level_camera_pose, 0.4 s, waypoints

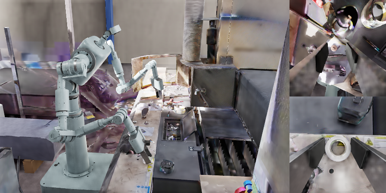R 21 822 1241, 46 89 -4, -8 -1 -100, 56. L 126 760 2074, 19 98 9, 44 0 -90, 40. Camera 844, 0 34 94, 100 0 0
R505705560546589496492499400056 L532690768519598509544500410040

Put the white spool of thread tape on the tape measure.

R507695560545589496492499400044 L532690768519598509544500410039
